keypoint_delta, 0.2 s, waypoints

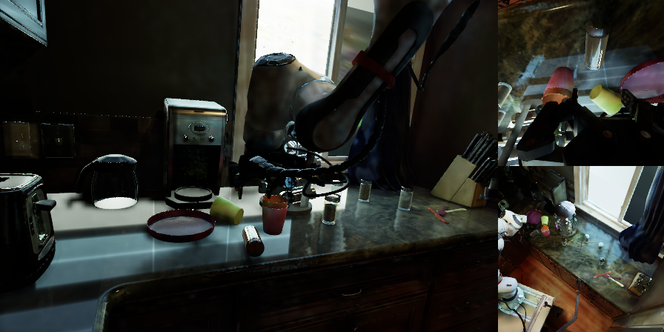R 28 210 687, -4 88 46, -99 4 -16, 68. Camera 349, 1 19 98, 100 -7 0

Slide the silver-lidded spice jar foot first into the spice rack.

R512532453493470545484468543
